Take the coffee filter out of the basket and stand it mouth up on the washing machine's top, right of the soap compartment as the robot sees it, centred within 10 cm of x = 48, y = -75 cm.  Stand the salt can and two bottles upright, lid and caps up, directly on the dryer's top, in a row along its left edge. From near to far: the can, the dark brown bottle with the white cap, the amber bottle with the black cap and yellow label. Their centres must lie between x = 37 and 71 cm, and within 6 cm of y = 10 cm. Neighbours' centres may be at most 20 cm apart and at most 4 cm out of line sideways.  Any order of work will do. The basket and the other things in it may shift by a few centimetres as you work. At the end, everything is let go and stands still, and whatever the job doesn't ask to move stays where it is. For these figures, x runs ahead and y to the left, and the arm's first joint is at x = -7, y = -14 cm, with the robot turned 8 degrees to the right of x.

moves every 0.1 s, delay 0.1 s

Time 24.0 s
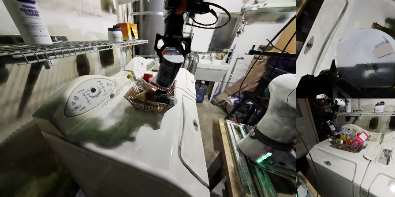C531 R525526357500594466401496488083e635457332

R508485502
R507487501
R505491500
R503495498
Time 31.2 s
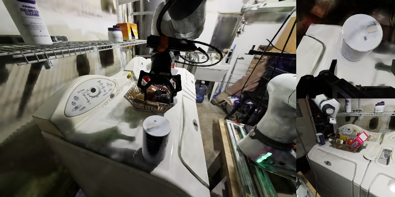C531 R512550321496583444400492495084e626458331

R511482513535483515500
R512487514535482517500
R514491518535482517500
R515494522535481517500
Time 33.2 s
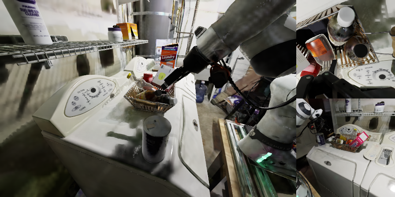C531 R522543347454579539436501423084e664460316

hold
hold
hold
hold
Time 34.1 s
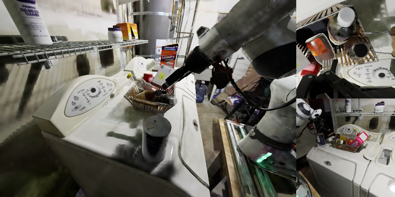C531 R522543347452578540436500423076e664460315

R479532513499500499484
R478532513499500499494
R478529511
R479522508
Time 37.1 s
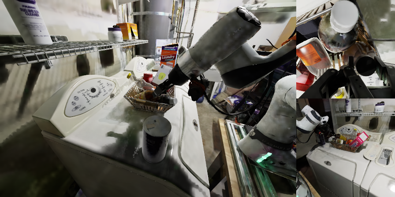C531 R513557354452579540436500423034e646457318

R502500499500500499466
R502500499500500499466
R502500499
R502500499
hold
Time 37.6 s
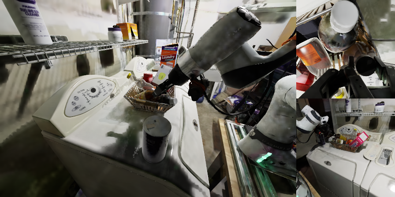C531 R513557354452579540436500423033e646457318

hold
R499495502496500496490
R496491504493500492490
R491484507488499486490
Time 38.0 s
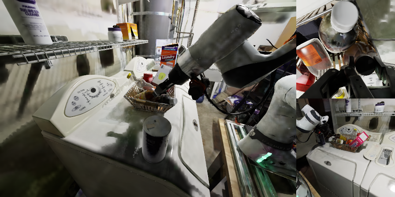C531 R513557354454580538436500423032e646457319

R485479511485499481490
R479476514483498479490
R473476516483498478490
R468474517482501479490
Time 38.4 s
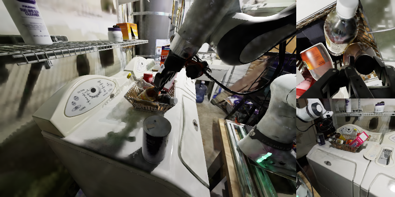C531 R514550356471592525435500424031e645456324

R465471518481504479490
R466465514483513485490
R468460511485522490490
R472456508488529495490
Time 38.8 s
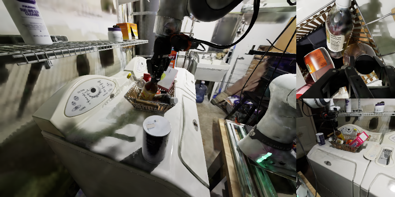C531 R510542358491599507430498428031e634457328

R477453507490535497490
R480452509491538498490
R482452511492540498490
R480455511492540498490
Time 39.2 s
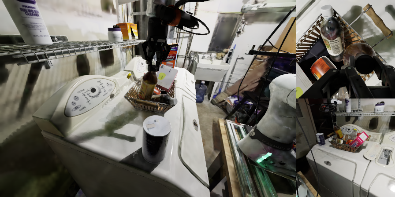C531 R507529356496600496412494453031e628458330

R478459510492541498490
R473465506492541498490
R470470503491541497490
R466476499491541497490
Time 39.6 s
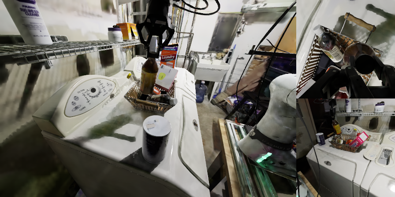C531 R505516353495599488401493488031e625459331

R463480497491542497490
R461485495492540497490
R461488493492539497490
R466491495494532497490
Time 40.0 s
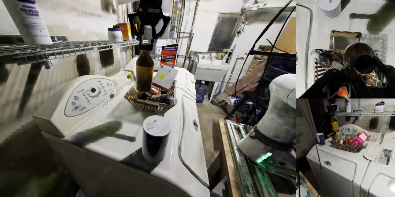C531 R498510348491598480403496524031e620460333

R471493499495526498490
R478496505498518499490
R482497510499512499490
R485498512500509500490
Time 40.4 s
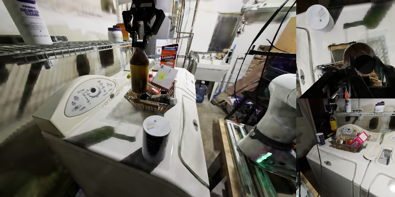C531 R494509343489597477410500543031e617461333

R486499513500508500490
R487499513500507500490
R488500513500507500490
R489500512500505500490
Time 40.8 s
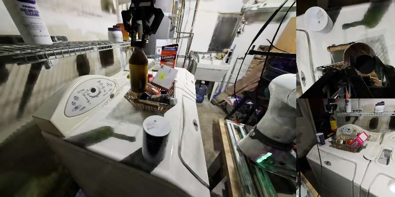C531 R493508344489597477411500546031e616462333

R492501510500504500490
R495500506
R498499502
hold
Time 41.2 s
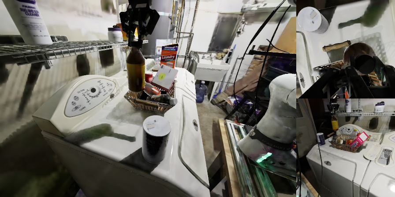C531 R490509347488597477413500550031e613463334

R502499498
R503500498
R503500499
R503500500
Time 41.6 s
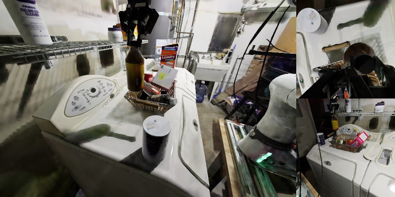C531 R489508347487597477413500550031e613463334

R503500501
R503500501
R503500500
R503500500
R502500500
R496500493500499501490
R489501487500499502490
R474502474498499504490
R459502464497500506490
R444503455496501509490
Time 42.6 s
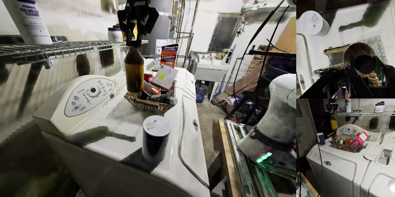C531 R488508343487596477412500548031e612463334

R434505450496501510490
R433515451495501509490
R435524454495501507490
R448541468496501504490
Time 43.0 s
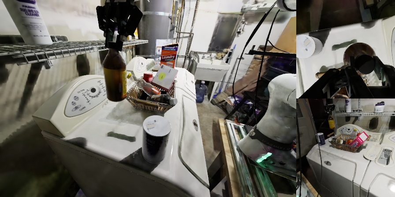C531 R475510328481595474413495548031e606466332

R460553479497501502490
R472562490498501500490
R482565495498501499490
R488565497499501498490
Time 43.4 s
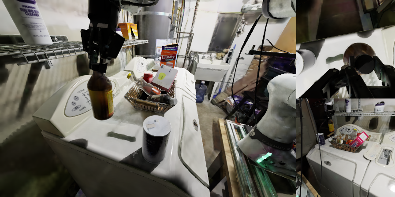C531 R465525322481594472413497549031e598471332

R492564497499500498490
R493553496
R494543496499499500490
R494529496
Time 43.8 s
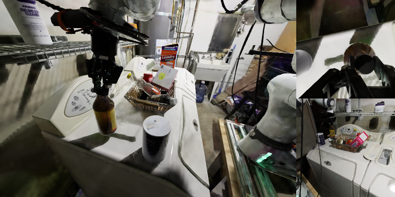C531 R464543322486595472413502550031e594473332

R494521496499499503490
R494512496500499503490
R494507496500498503490
R495505496500498503490
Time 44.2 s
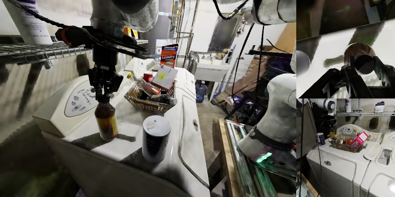C531 R464549322486595472414503551031e593474332

R495505497500498503490
R495505498500498503490
R495505498500498503490
R496505498
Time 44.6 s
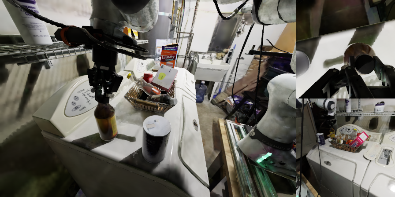C531 R464549322486595472413502550031e593474332

R497505499
R499505500
R500505501
R500505502
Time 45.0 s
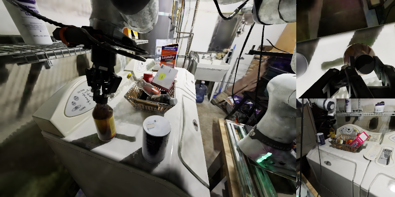C531 R463549321484594471413500549031e593474332

R501505502
R501505502
R501505502
R501505502
R501505502
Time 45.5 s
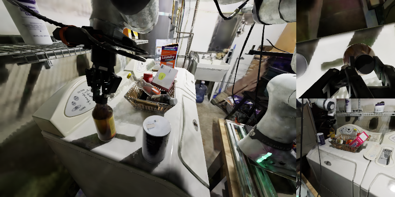C531 R463549321484594471413500549031e593474332

R501505502
R501505502500500499523
R501505502500500499523
R501505502500500499523
R501502501500500499516
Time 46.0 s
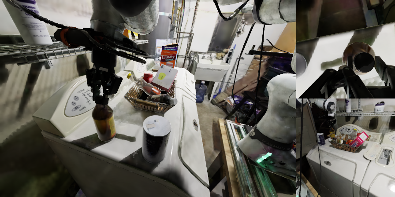C531 R463550321484594471413500549042e593474332

R499497498500500500507
R498494498
R499494498
R499495498
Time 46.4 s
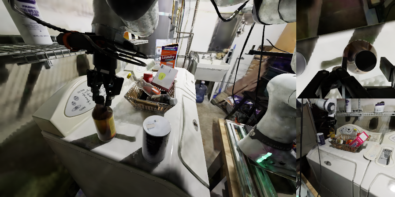C531 R463551322484595471413500549054e593474332

R499495498
R500497498
R501498499
hold
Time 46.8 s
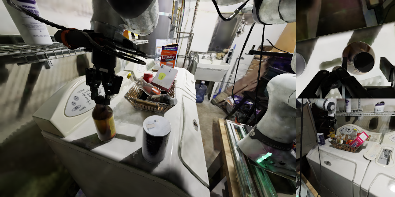C531 R463550322483594472413499549053e593474332

R504490503
R505481505
R518468512503496499500
R531459518506492499500
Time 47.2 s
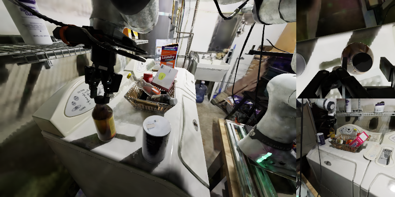C531 R462547322483594471413499548053e594474332

R552467522513482500500
R569479523519473500500
R583493522524468500500
R592501521526465500500
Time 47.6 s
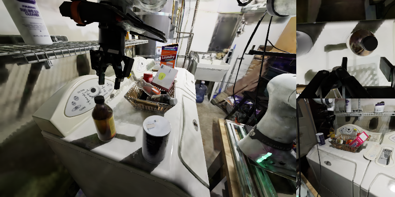C531 R473537327486597480406493532053e603468331

R596506520526464501500
R596508520526463502500
R595513522526463504500
R595516523526462504500
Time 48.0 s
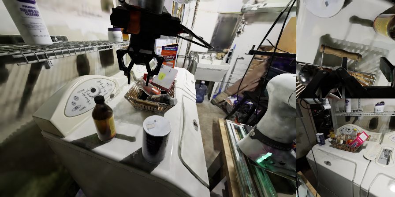C531 R497537332490599501401490495053e623459327

R594520523526463504500
R592521523525463504500
R580520520522467505500
R570517518518471505500
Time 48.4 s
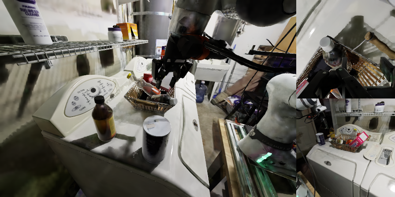C531 R521542339485596522409495458053e648457324

R552512513514478504500
R538508510510483504500
R521503506507489503500
R510501504504493503500
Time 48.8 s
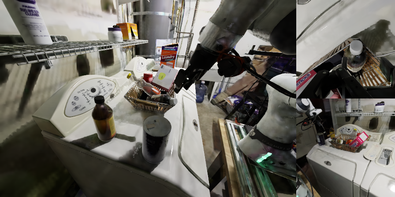C531 R536546342478593530419500441053e667460322

R503500502503495502500
R499500502502496502500
R498499502502496501500
R498499502502497501500
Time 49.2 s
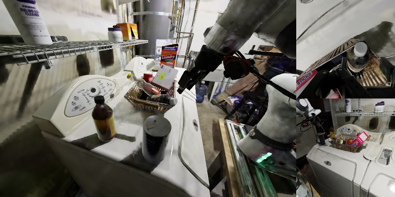C531 R538546342476592531421500439053e671461322

R499499502501497501500
hold
hold
hold
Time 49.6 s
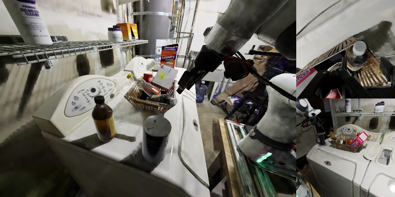C531 R538546342475591532423500436053e672461322

hold
hold
hold
hold
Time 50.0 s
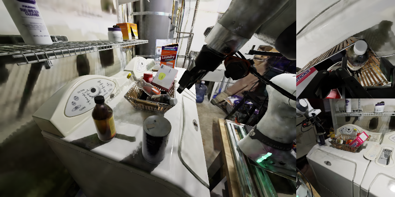C531 R538546343474591532423500436053e672462322

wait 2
R497509501
R494518504
R491529507
R488537510
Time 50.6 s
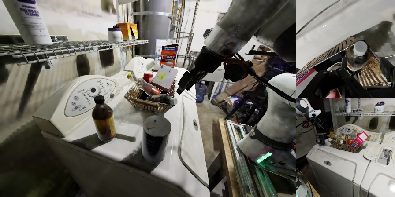C531 R538548343473591531424500435053e671461322

R487536512
R488533512
R489527510
R490522509
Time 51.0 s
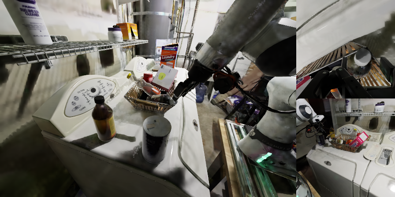C531 R535557346473591531425500434053e665459322

R492516507
R493513507
R494508505
R496506504
